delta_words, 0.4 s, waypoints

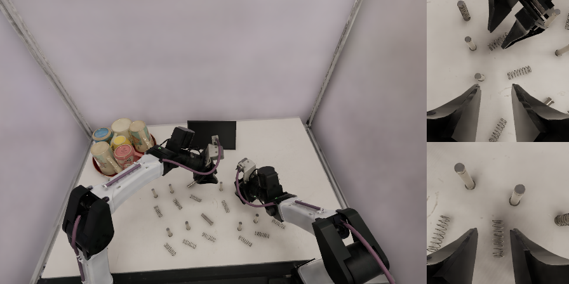R 84 799 449, -55 54 63, 76 2 64, 39. L -13 696 448, 83 56 4, 6 -2 -100, 36. Camera 859, -2 75 66, 100 3 0

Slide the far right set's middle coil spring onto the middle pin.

R right 1 down 7 away 6 tipaway 2 close 1 L open 1
